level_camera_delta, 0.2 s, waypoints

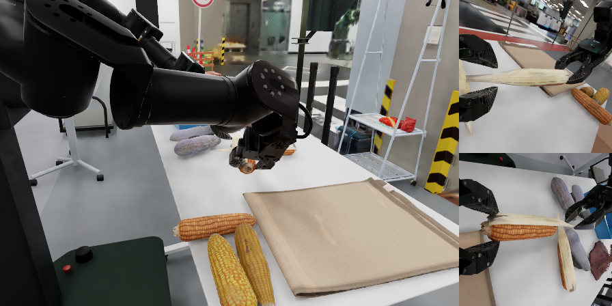R 46 339 699, -17 70 69, 98 17 8, 43. L 19 327 915, 58 44 -69, -63 77 -4, 33. Camera 426, 0 40 92, 100 0 0

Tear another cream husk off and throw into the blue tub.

R500500500500500500489 L504504496500499500499
